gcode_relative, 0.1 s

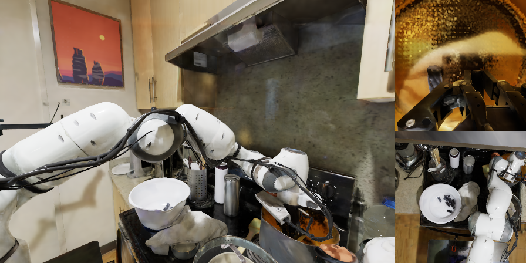R 725 -272 27, 2 -1 -100, 48 88 0, 17. Camera 134 -459 502, 64 76 -13, 76 -65 -1

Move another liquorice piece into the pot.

G91 G1 X0.1 Y0.3 Z-0.5 A0.0 B0.0 C0.0 S17.0
